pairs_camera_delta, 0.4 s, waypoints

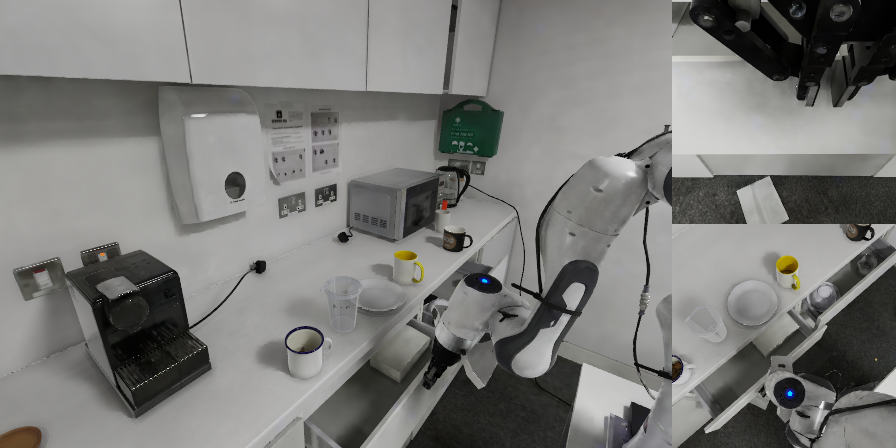R 242 409 839, -19 85 49, 65 -26 71, 18. Camera 601, 0 -94 -35

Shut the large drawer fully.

position x=-75 y=-21 z=+60 rotation rx=+8.6 ry=-2.8 rz=+9.4 grip=+1
